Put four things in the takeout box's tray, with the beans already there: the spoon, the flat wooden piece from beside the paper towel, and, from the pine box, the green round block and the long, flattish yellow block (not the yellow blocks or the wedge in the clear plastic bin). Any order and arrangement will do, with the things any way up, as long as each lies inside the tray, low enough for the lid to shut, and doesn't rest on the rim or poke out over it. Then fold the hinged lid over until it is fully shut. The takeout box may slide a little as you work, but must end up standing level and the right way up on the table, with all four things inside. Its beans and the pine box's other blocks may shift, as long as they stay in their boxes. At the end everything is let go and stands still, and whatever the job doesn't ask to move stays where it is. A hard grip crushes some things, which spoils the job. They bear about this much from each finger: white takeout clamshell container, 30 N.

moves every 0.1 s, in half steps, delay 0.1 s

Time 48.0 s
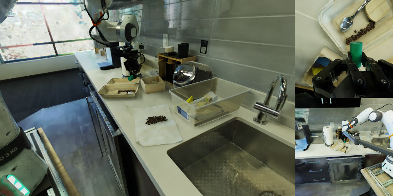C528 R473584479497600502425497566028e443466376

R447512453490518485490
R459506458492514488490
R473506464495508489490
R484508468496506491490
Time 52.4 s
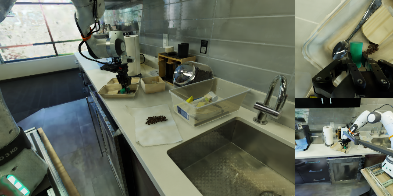C528 R461601472504600497431505572028e438468379

R511506508501502497516
R513506507501502497516
R513506507501502497508
R510504506
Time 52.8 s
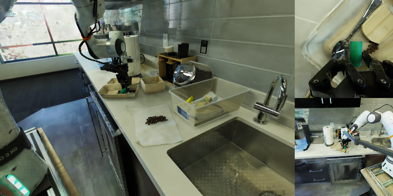C528 R462602472504600498431505573044e438468379

R505504506
R500502504
hold
hold
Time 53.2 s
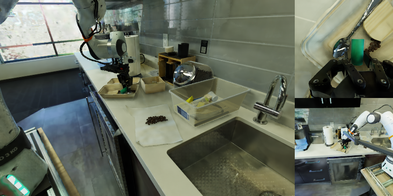C528 R463602473505600498432505573044e438469380

hold
hold
R501478497
R501458497
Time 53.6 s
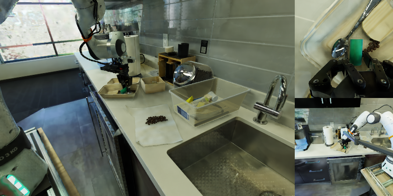C528 R463602473506600498432505573044e438468380

R510422497497500499500
R517392494496498500500
R540396491495488498508
R563412491494480496508
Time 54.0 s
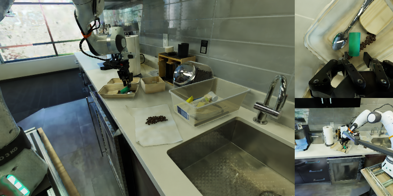C528 R466592476508600500432505573046e438466378

R580436489494472496506
R590458488493468495507
R592470492491468496507
R593474498491468496500
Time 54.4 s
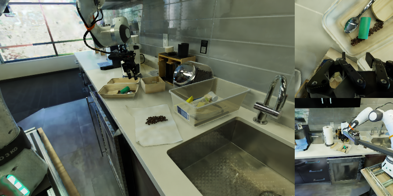C528 R479584477512599501424509565059e440464376

R564484499493474499500
R567488504493474499507
R572490504494472496507
R585486509494468496505
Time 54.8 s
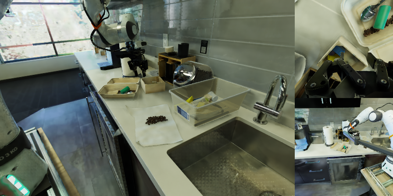C528 R490581478516599502418512556067e443466376

R567490504493476499500
R565500505493476499505
R561510505493476499505
R556516505495476498505
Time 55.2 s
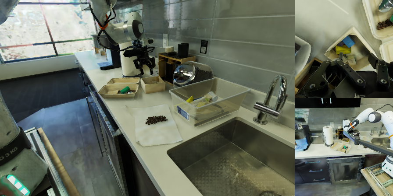C528 R500580480519598503413515547071e446469376

R554516504493480499500
R541512502494484501500
R528516502495488503500
R519518497495490503500
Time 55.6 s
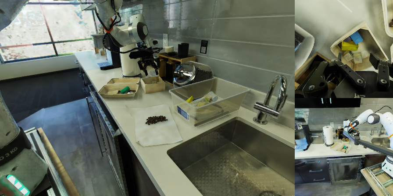C528 R507583481520598504411517541071e449474378

R513520496496492504500
R511520495496494504500
R512520496496494504500
R512518496497494504500
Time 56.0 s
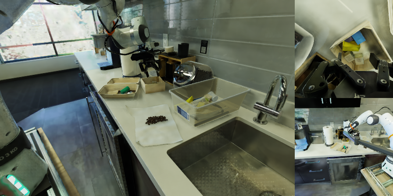C528 R508586481520598503410517541071e449476378

R513518496497494504500
R512514496497494504500
R510508497497494504500
R508502498497494504500
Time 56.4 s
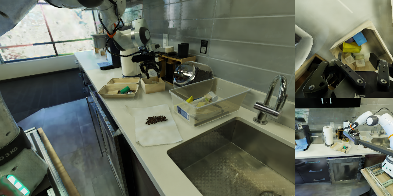C528 R508588481520598503410517541071e450478379

R507500496497494504500
R506500495497494504500
R506500495497494504500
R504500494497494504500
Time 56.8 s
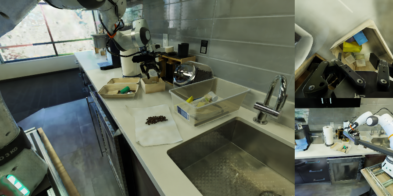C528 R509588481520598503410517539071e450479379

R500500496
R495500498
R491500500
R492500502
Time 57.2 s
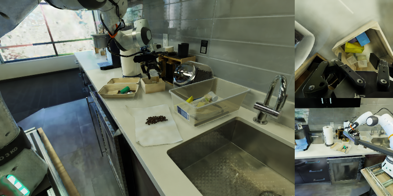C528 R510588480519598502409517538071e451479379

R496500500
hold
hold
hold
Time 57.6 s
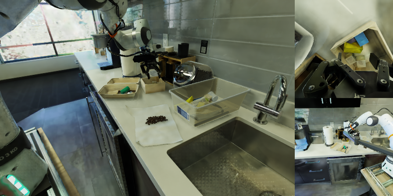C528 R509588480518598502409517538071e451481379

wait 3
R502518508491502504500
R508536516480504510500
R510554515482502509500
R513570516489502505500
R510560515
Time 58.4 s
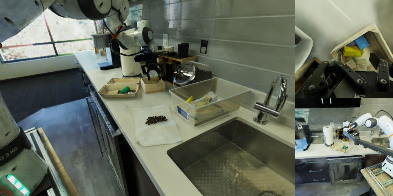C528 R510593480513599493409515538071e452487381

R507540514
R506514513
R504496513
R503500510
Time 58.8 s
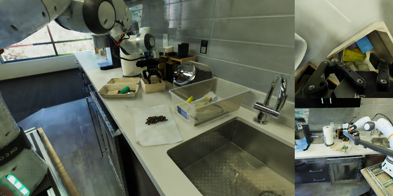C528 R511599480513599493409515538071e453495383

R502512508
R502526504
R504536500
R507528501
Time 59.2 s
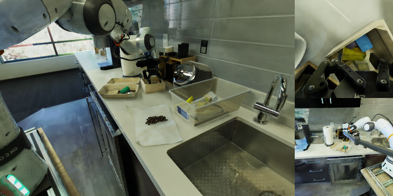C528 R510600480512599492409514538071e452496383

R508518503
R510508506500498496460
R508502507500498496460
R507500505500500496460
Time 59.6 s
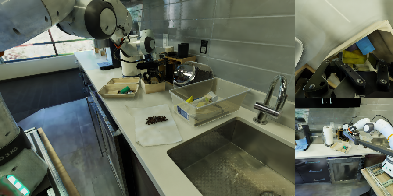C528 R511602481512599492409514538059e453498383

R505502502500500496460
R504502500500500496460
R504500500500500496460
hold
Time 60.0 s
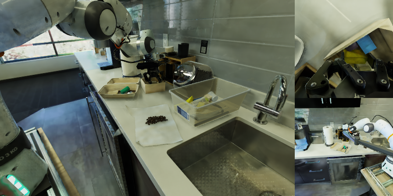C528 R511602481513599492408515537059e452499384

hold
hold
hold
R496480500501502502490
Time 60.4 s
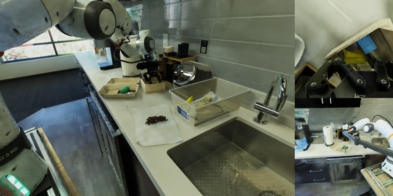C528 R511602481514599492409516537059e452499384

R488458499
R476416501
R464378500
R421368490499510503490
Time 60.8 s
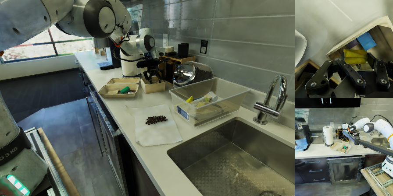C528 R512596483515599494409516537059e451494383

R385376475498518505490
R365418458497522508490
R361458446497524508490
R371488439499524507490
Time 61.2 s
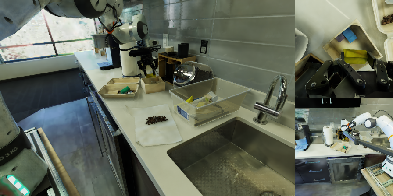C528 R496582484513599495413514547059e446480382

R399500445501518506490
R403504445503518505490
R401502449503518505490
R391502452504520504490
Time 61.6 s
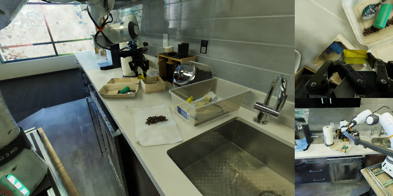C528 R485584480511599495416512553059e442472380

R403496457504516503490
R399496459504516503490
R398496457504518504490
R393498455504520504490
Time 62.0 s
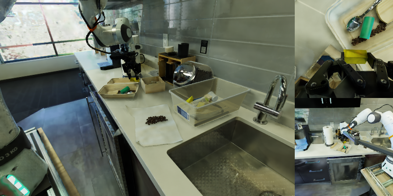C528 R471587478510599496422510562059e437466378

R407496457504516503490
R405496458504516503490
R410496458504516503490
R415496460504514503490
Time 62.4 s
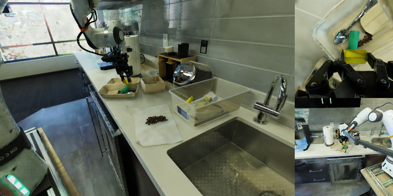C528 R461589475508600497427508567059e434463378

R422494461504512503490
R436492465504510503490
R445490467502510504490
R451488469501508502490
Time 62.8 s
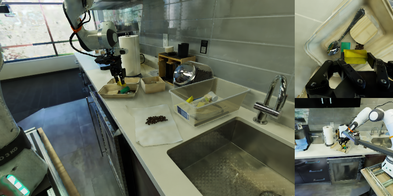C528 R453590473507600498430506571059e431460377

R457488472501506502490
R458488474
R461488475501504502490
R461488475501504502490
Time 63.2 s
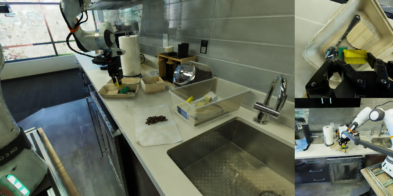C528 R449591472507600498432506573059e430459376

R461488475503506501490
R466488477
R472486476
R478486478
